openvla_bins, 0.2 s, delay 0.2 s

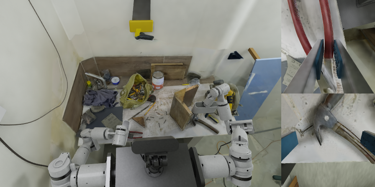R 456 179 1214, 1 58 81, 100 -5 2, 94. L -107 325 1172, 1 41 91, -23 89 -40, 14. Camera 1203, -2 -56 -83

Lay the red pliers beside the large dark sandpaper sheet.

128 128 128 128 128 128 255 127 128 128 128 128 128 0
